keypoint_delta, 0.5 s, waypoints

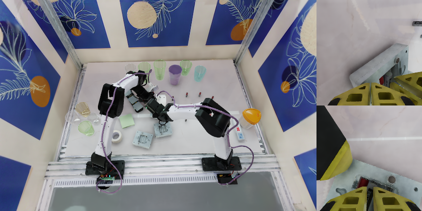R -3 929 530, -8 77 63, 100 7 4, 6. L -37 932 566, 60 75 -28, 64 -66 -39, 0. Camera 971, -1 86 52, 100 1 0

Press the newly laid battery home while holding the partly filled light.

R499510502510504498501502497 L499507499498502502498502502
